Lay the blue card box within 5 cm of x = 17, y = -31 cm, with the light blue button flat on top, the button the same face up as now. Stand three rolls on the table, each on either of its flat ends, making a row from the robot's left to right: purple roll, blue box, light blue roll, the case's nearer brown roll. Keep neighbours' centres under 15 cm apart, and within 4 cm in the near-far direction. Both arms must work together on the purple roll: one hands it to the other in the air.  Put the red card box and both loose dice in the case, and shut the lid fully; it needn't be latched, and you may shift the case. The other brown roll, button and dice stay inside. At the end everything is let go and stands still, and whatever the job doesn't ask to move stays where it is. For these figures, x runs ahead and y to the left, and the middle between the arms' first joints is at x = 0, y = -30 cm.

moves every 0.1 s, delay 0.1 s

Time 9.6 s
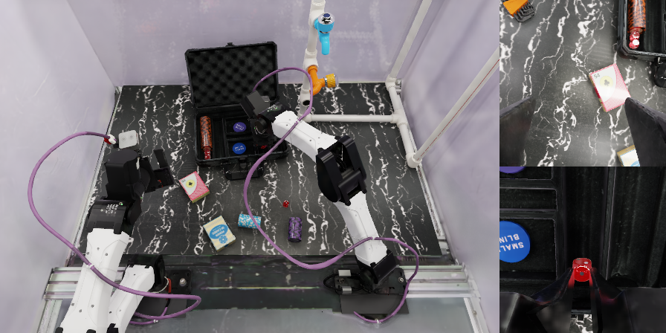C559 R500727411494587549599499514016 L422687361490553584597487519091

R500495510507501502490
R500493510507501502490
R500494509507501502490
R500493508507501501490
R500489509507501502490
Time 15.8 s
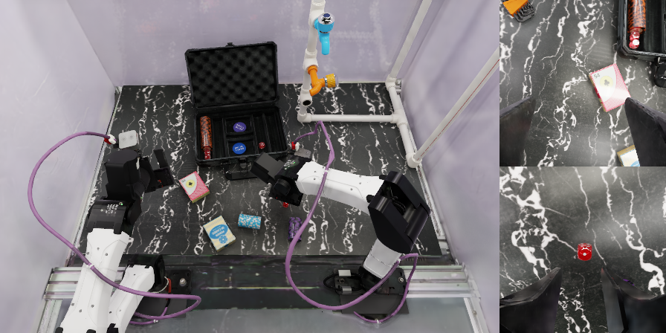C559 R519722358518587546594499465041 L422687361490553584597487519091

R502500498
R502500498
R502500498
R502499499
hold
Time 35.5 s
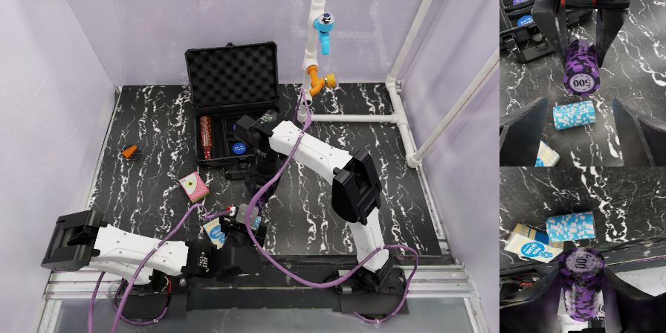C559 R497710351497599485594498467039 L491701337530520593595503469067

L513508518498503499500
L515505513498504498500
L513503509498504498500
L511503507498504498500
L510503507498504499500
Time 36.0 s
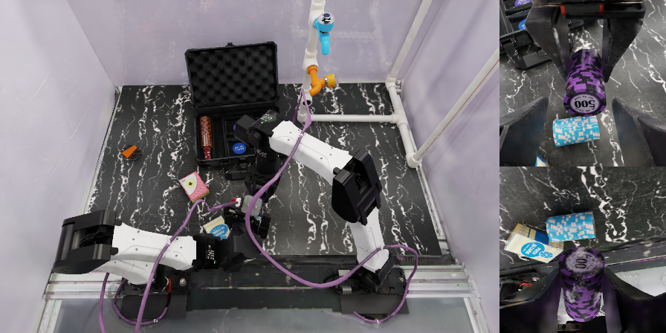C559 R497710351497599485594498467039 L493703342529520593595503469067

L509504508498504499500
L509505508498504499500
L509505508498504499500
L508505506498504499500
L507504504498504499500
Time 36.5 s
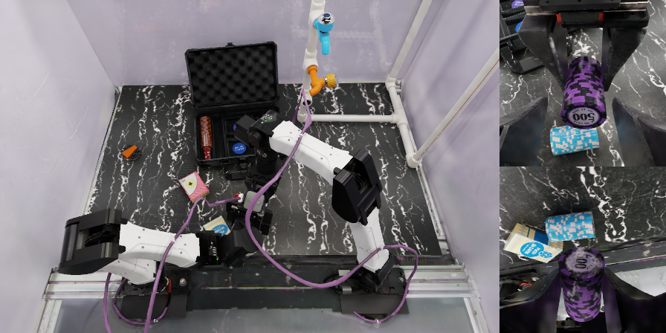C559 R497710351497599485594498467039 L494704345529521593595503469067

L506503501498504499500
L506502500498503499500
L505502501498503499500
L505502501498503499500
L504502501499502499500
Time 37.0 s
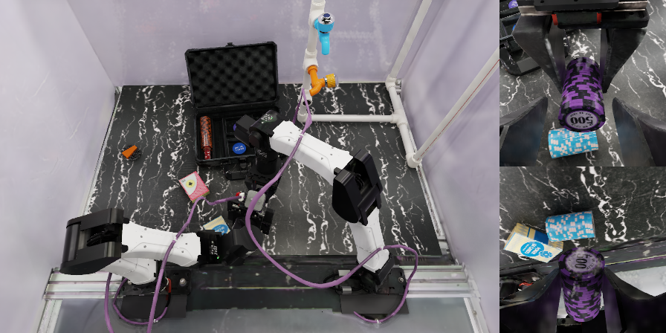C559 R497710351497599485594498467039 L495704346531521593595503468067

L503501500
L502501499
hold
hold
hold
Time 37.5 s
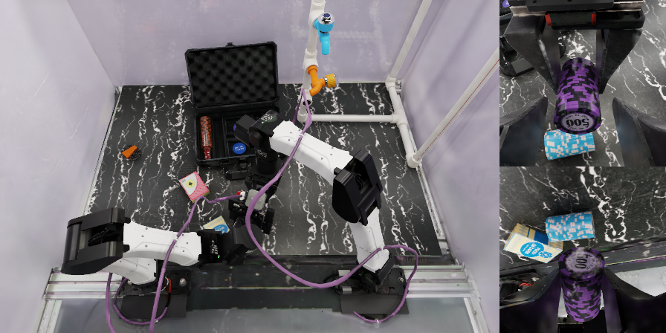C559 R497710351497599485594498467039 L496704346532522592594502466067

L499500500500500500460
L499500500500500500460
L500500500500500500460
L500500500500500500462
L500500500500500500461
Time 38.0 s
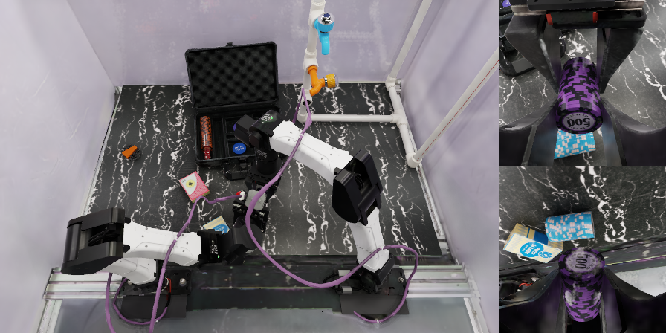C559 R498710351497599485594498467039 L496705346532522592594502467039

L500500500500500500461
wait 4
R499500500500500500523
R499500500500500500523
R499500500500500500522
L501496501
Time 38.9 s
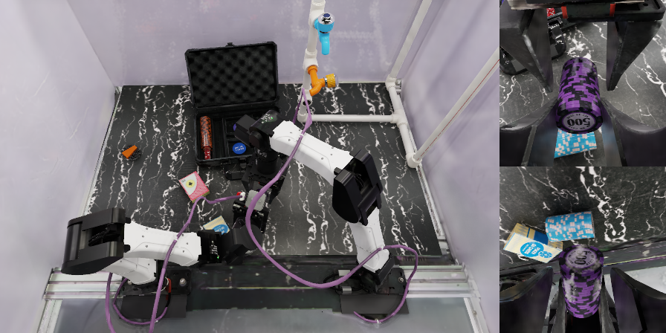C559 R498709351497599486594498467061 L495706345533523592594504466039

L502493501
L502493501
L502493501
R503500509503500499500 L502493501
R506500519506500498500 L502493501
R518499527509499497500 L501493501
R530498533512498496500 L502494501
R532500529511498495500 L501494501
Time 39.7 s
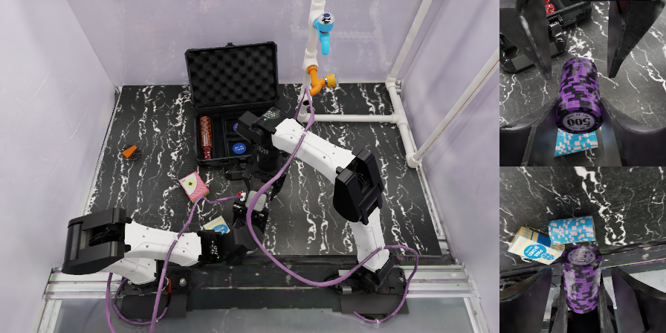C559 R500709356497599490594499467061 L495706345533523592594504466039

R538499519511496496500 L499495502498498498490
R541500510511495497500 L497497502495497499490
R547502505511493497500 L495499502493497499490
R535501508510495497500 L494501502494497500490
R534501511510494498500 L491506501491497501490
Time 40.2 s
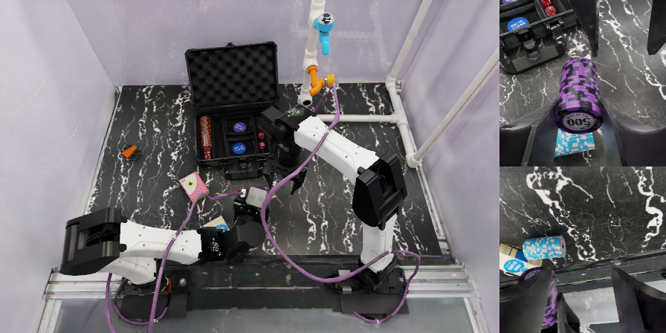C559 R517707358500600498595500469061 L495703346530525592595501468039

R535504510510494497500 L491509500488497502490
R544507506509493497500 L491509500486497502490
R536504508508495497500 L492508499488498501490
R535501510510494497500 L490511497486498501490
R536502510510493497500 L488514497484497502490
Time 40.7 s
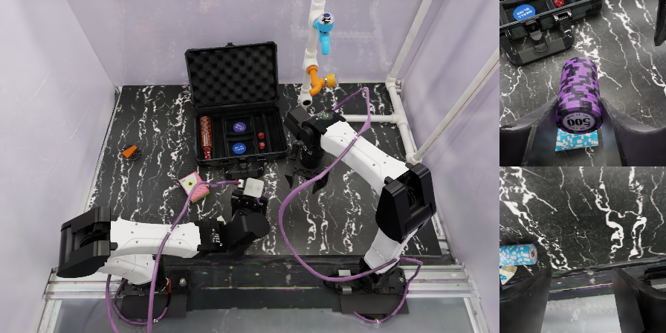C559 R530705359500600506596502473061 L493704347526535590596499473039

R544505507509493496500 L488513498482496502490
R536504508508495497500 L490510498485497501490
R536503509509494496500 L489512496485497502490
R537504509509493496500 L487514495483497503490
R544505507509493496500 L486513496482495503490
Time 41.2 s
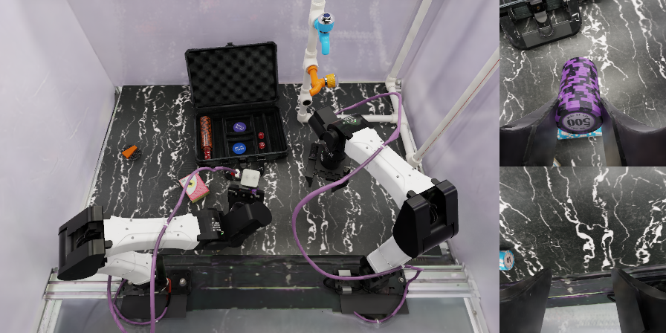C559 R544705358500599513598503479061 L490705348521549585597496478039

R537504509508495496500 L489511497485496502490
R536503509508493496500 L489514495484496503490
R537504509508492496500 L488517494482497504490
R544506507508492496500 L486517495480496505490
R536504507507494496500 L488515495484496504490
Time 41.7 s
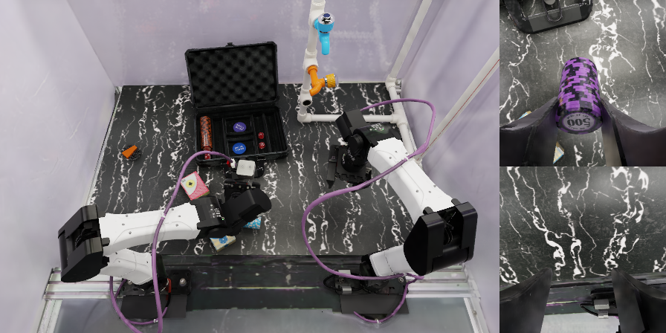C559 R560704357502598521598502482061 L487705350516562577599493485039

R533503508508492497500 L488516493482496504490
R534503509508491497500 L487517492480496504490
R535505508507492498500 L487516494480495504490
R535503508507493498500 L485516494477494504490
R529503509507491498500 L484518491474494505490
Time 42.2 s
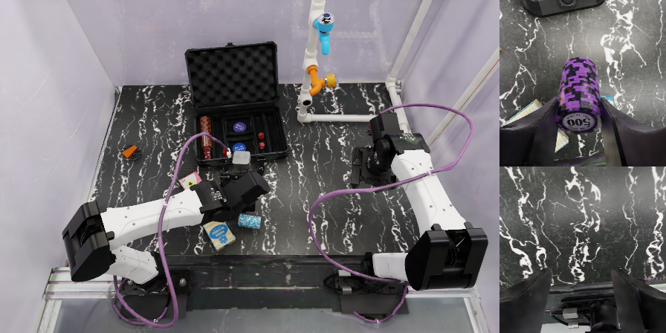C559 R575703357504596528599500485061 L484706351510574567599493493039

R519505510505492499500 L483519490471493505490
R510505510504494499500 L482520488469492505490
R502505510503495499500 L482521485468493505490
R499506510502496500500 L483521483467493505490
R499506509502498500500 L483522481466493505490
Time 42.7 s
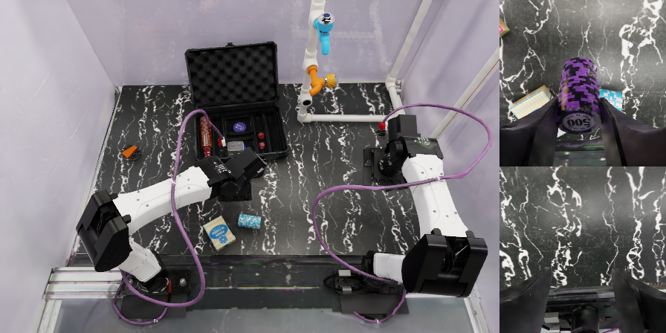C559 R580703357503595531600500490061 L479709354502590545600495505039

R499506509 L484522480466493504490
R500505508 L483528479471495503490
R500504506 L484531478477497503490
R500503504 L485531477482500502490
R499503502 L486531477484501502490
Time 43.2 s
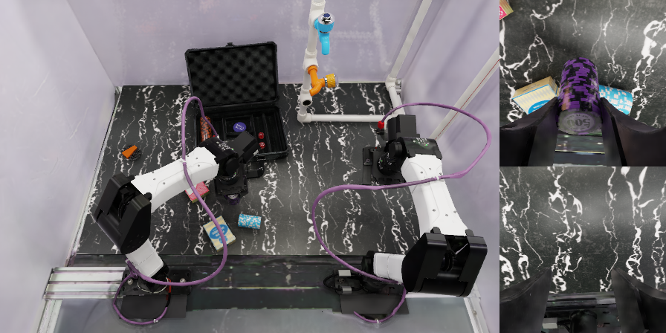C559 R580704359503594533600500492061 L476716355498597524599498514039

L487530479486502502490
L490528482487501502490
L493525482488502502490
L493524482489501502490
L493523481489501502490
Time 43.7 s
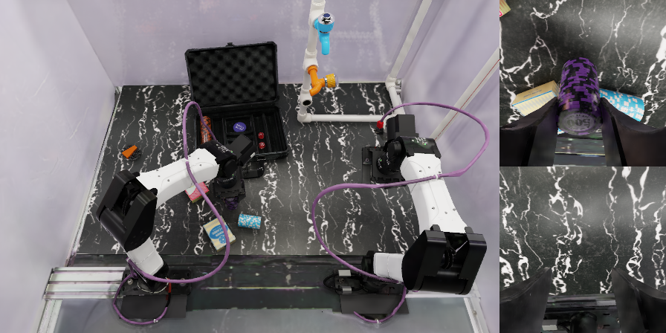C559 R579705360503594533600500492061 L475721355499598520599499513039

L491523480489501502490
L491523480488501502490
L491521480488501502490
L491518480489500502490
L491515480489500502490
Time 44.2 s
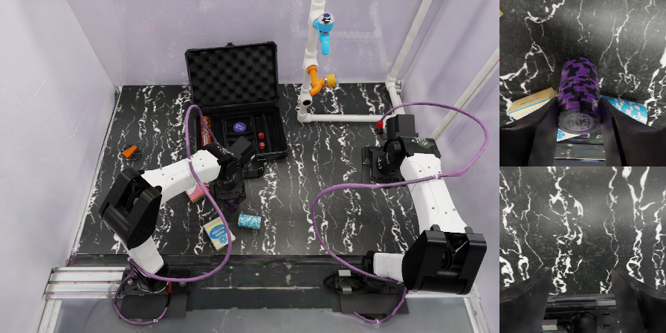C559 R579705360503594533600500492061 L475725355499598519599498513039

L491513479489500502490
L491513479489500503490
L491513479489501503490
L491511481490501503490
L493507485493500502490
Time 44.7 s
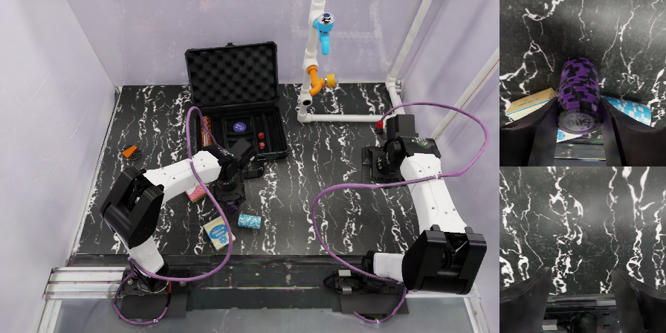C559 R579705360503594533600500492061 L474727353499599515599499513039

L494504489495500502490
L494504489495500502490
L494504489496500502490
L494504489496500502519
L495504490496501502519
L495504492496500503519
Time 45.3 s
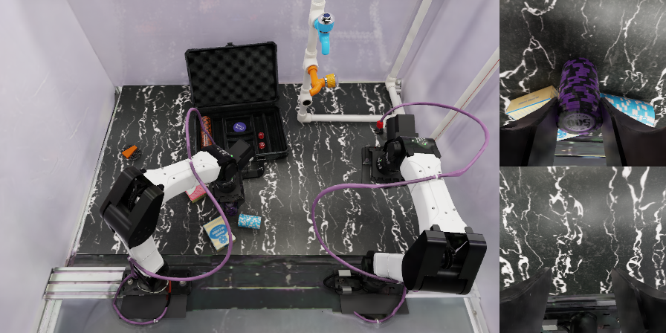C559 R579705360503594533600500492061 L473728350498599510599500513055

L500499502
L503497508503500500500
L503496510504500500500
L503496510504500499500
L503488510508500500500
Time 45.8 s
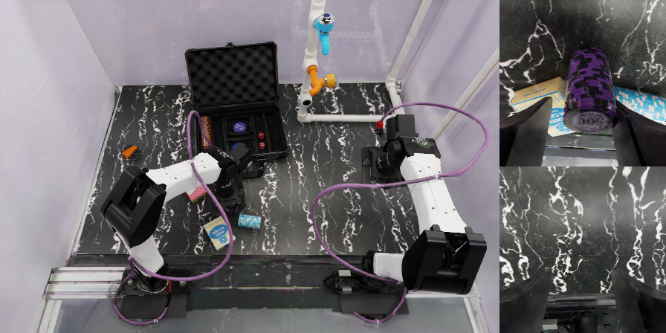C559 R579705359503594533600500492061 L472729348497600507599502513058

L503481509511500500500
L502467508517500501500
L502454508522500501500
L497451522526499501488
L490455537528497502488
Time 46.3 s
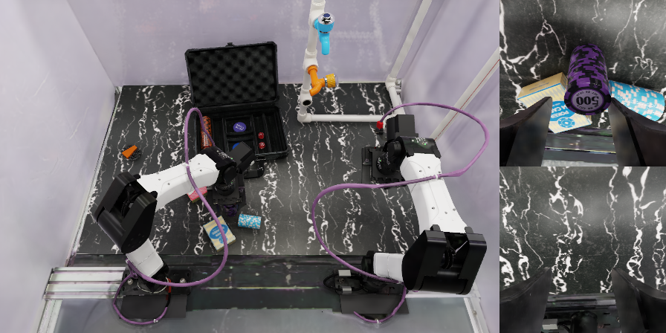C559 R579705359503595533600500492061 L473719350496597523599501510055

L480471556527494504490
L475484569526494505500
L473489580527494504500
L476490586528496503500
L479491587528498504500
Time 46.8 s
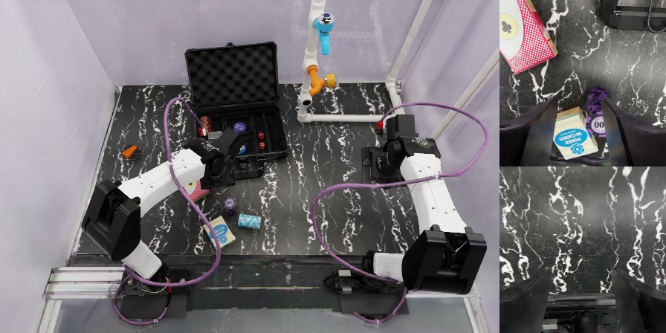C559 R579705359503595533600500492061 L463713370488588546598503519046

L480492588528499504500
L480490589529498504500
L479487590530498503500
L481487586530498503500
L483486582530498503500
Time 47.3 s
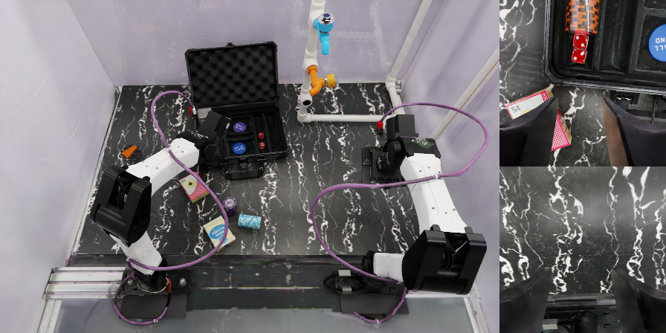C559 R579705359503595533600500492061 L453716397481575564597505523046

L490493563524499502500
L495500546519499501500
L499497529515500499500
L500494519512499499500
L499492513509499499500
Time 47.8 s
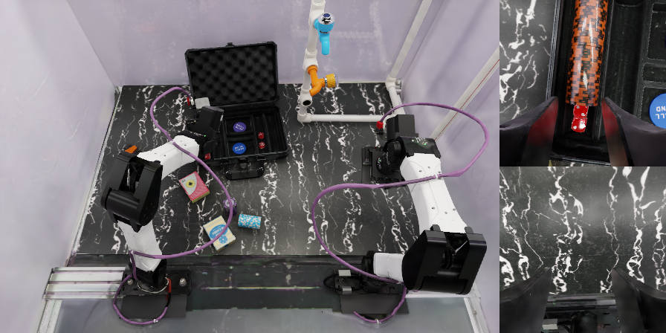C559 R579705359503595533600500492061 L450719410480564574597504523046

L499491511508499499500
L498492510507499499500
L498493509507498499500
L498494508506498499500
L499495505504499499500
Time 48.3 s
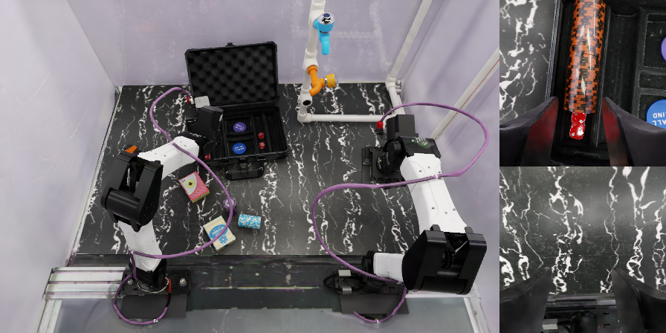C559 R579705359503595533600500492061 L450718412480561577597502524046

L500496504503499499500
L500497502
hold
hold
hold
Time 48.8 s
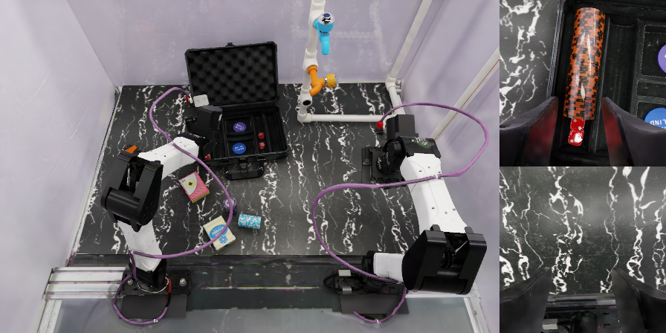C559 R579705359503595533600500492061 L450716413479559578597501525046

hold
L500506501
L500511502
L500516503
L501521503
L501517502
L502514502
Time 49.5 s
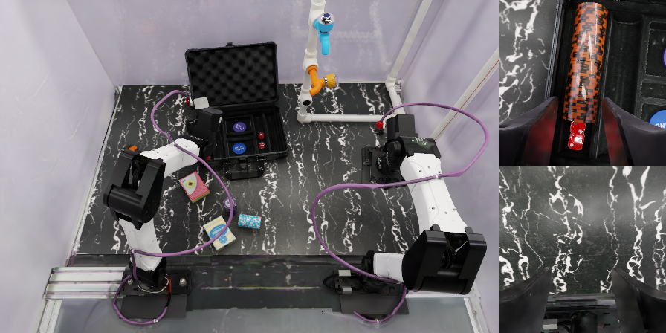C559 R579705359503595533600500492061 L450721413479559578597502525046

L502511502
L502511503
L501510502
L501510501
L501510501
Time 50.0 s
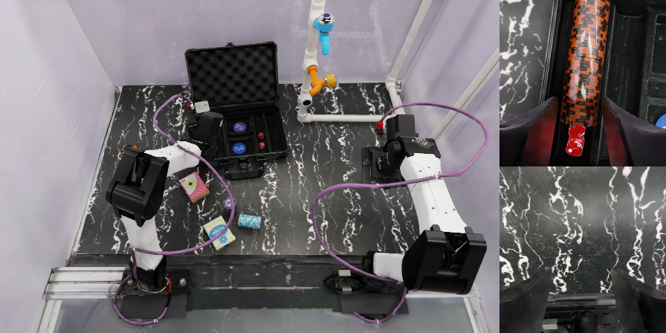C559 R579705359503595533600500492061 L450724414479559578597501525046

L501512501
L501512501
L501510501
L502506501
L501505501
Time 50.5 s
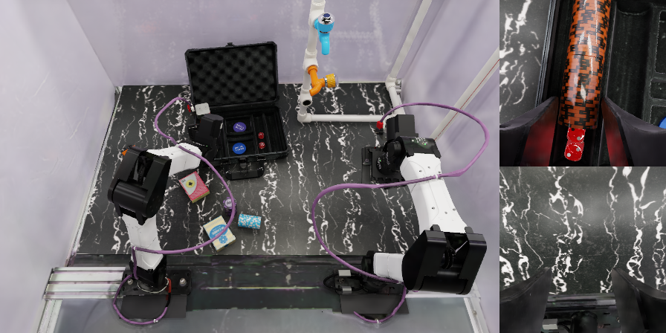C559 R579705359503595533600500492061 L450726414479558578597501525046

L501505500
L501505500
L501505500
L501505500
L501504499
L500504499
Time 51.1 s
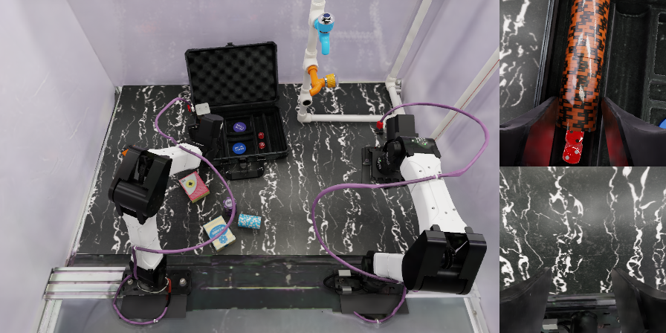C559 R579705359503595533600500492061 L450726415479558579597500525046

L500504498
L500504498
L500503498
L500503498
L500503498
L500503498
L500503498
L500503498
L500503498
L500503498
L500503498498500501460
L499502498498500501460
L501502498499501500460
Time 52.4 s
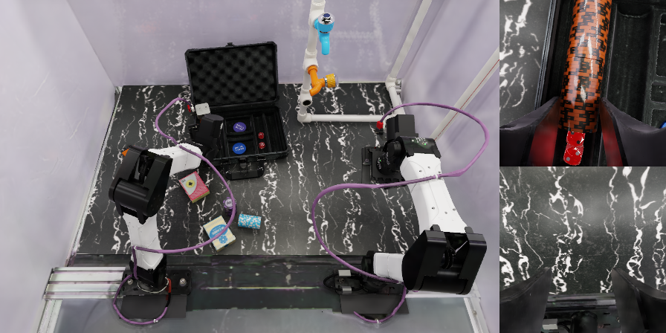C559 R579705359503595533600500492061 L450727415478558579597501526041

L502502498499501500460
L501502498499501500460
L502496502
L503489506
L503479511
L502469515
L501458516503500499490
